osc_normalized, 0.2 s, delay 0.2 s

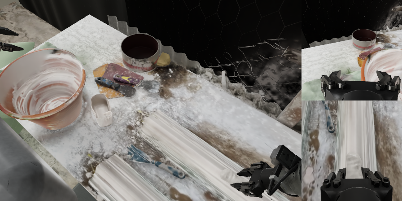R 415 -360 62, 0 37 -93, 100 3 1, 41. L 286 452 239, 74 -31 -60, -36 -93 3, 89. Camera 102 -282 755, 44 36 -82, 63 -77 0

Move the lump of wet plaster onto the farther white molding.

[0.001, 0.000, -0.005, 0.000, 0.000, 0.000, 0.12, 0.000, 0.000, 0.000, 0.000, 0.000, 0.000, -1.00]
